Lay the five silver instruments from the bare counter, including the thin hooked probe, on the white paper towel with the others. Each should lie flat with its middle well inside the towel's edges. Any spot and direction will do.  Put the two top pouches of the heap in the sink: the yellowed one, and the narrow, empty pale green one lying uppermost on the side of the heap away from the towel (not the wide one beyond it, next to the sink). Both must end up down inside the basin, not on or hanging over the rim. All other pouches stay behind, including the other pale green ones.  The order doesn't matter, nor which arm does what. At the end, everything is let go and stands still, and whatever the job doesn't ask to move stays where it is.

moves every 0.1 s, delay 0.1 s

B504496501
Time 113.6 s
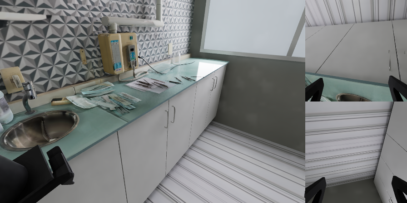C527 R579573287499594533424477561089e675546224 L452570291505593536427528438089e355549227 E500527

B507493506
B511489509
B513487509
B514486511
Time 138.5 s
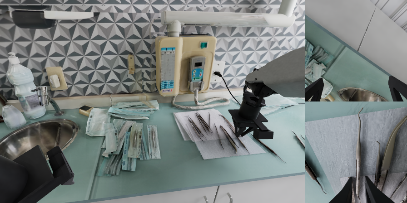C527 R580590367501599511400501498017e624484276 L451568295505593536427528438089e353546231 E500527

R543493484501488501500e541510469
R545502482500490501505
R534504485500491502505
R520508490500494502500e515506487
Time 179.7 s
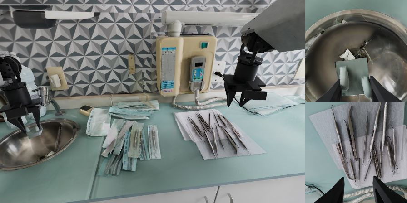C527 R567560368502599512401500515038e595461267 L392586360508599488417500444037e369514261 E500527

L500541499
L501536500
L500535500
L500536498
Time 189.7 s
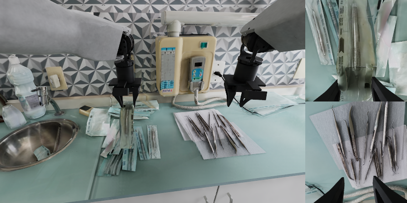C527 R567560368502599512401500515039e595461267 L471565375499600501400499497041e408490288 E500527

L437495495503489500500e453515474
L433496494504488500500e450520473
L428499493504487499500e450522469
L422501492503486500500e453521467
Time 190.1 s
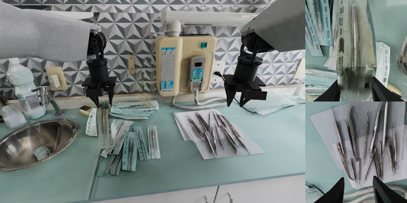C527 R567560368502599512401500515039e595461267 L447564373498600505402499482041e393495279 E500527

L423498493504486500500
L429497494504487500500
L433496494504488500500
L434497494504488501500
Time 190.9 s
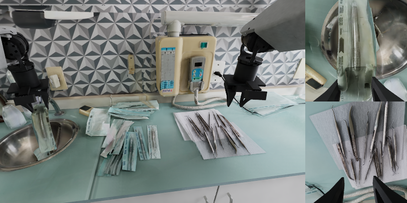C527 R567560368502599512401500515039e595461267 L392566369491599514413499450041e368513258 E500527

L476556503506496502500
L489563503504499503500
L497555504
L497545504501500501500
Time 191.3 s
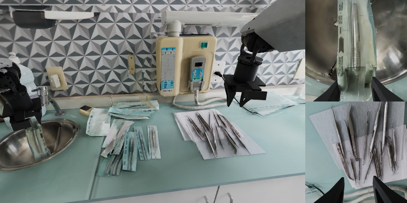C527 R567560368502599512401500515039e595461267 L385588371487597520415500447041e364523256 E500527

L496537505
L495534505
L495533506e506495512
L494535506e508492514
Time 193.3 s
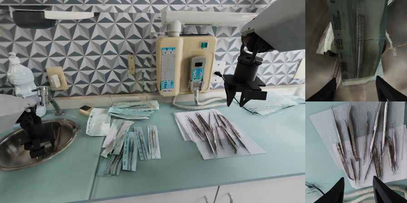C527 R567560368502599512401500515039e595461267 L382615376486597522415500447055e368522266 E500527

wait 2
L501496499
L502493497499500499500
L504483494497500498500
L504473492496500498500e505479496
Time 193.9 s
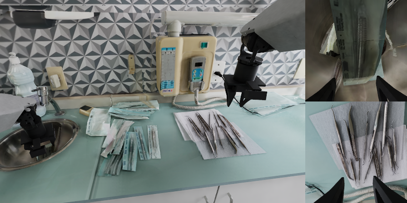C527 R567560368502599512401500515039e595461267 L383613375488597519415500447055e369520265 E500527

L507462490495501496500e506474494
L510451490494501496500
L515439491494501495500
L512438486492501495500
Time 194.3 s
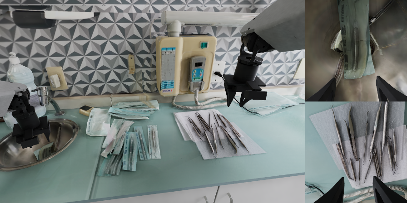C527 R567560368502599512401500515039e595461267 L387597369495600508415500447055e370512262 E500527

L511444484493501496500
L511449485495501497500
L512460487e498492487
L511469488e493500486
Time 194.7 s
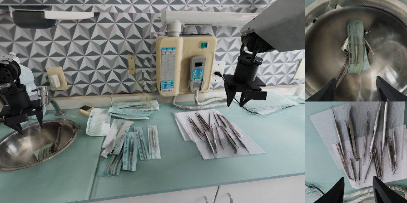C527 R567560368502599512401500515039e595461267 L391577362499600499415499447055e372504258 E500527

L509483490
L501493491
L501496496
L501498499e497504499
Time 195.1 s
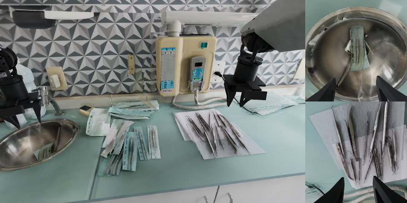C527 R567560368502599512401500515039e595461267 L394573359500600500415500448055e371503255 E500527

Le497504500
hold
L498503499
L498502499
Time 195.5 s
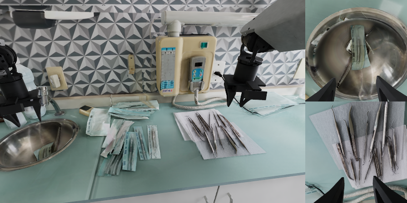C527 R567560368502599512401500515039e595461267 L394572360500600500415500448055e370504254 E500527

hold
hold
hold
hold
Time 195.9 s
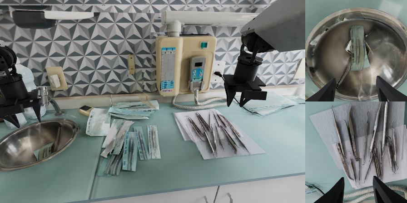C527 R567560368502599512401500515039e595461267 L394572359500600500415500448055e370504254 E500527

hold
hold
hold
hold
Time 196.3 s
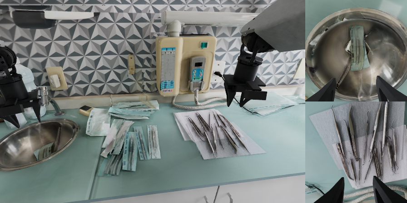C527 R567560368502599512401500515039e595461267 L394572359500600500415500448055e370504254 E500527

hold
hold
hold
hold
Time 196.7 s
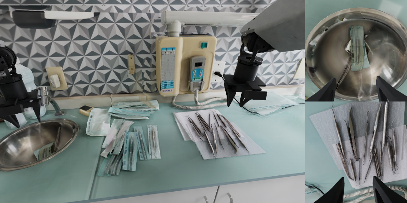C527 R567560368502599512401500515039e595461267 L394572359500600500415500448055e370504254 E500527

done
